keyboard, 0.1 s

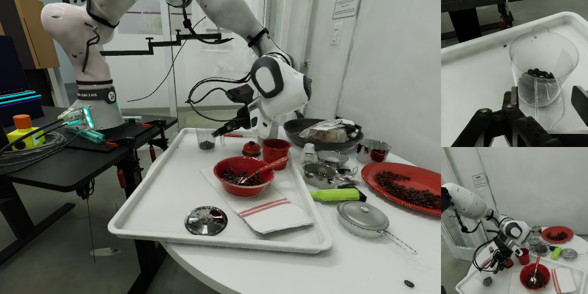R -5 277 756, -72 55 42, 51 0 86, 55. Camera 362, 0 41 91, 100 0 0

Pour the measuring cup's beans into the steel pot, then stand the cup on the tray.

> x40
